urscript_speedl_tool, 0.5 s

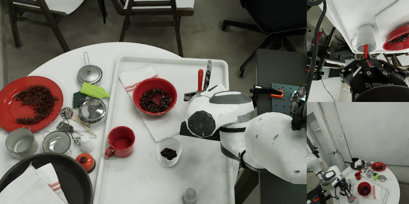R 173 994 666, 16 67 72, -98 2 20, 13. Camera 1132, 0 84 54, 100 0 0

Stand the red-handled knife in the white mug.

speedl(in_tool([0.001, 0.000, 0.002, 0.00, 0.00, 0.00]), a=5)
rq_move(255)
